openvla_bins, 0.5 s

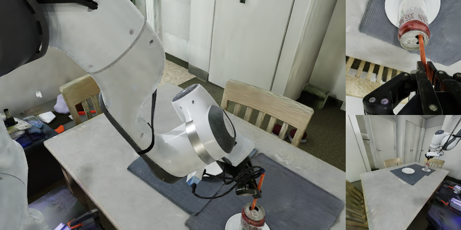R 220 205 703, 56 74 37, 26 -58 77, 8. Camera 783, 0 -80 -60

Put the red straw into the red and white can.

128 137 134 128 128 128 1
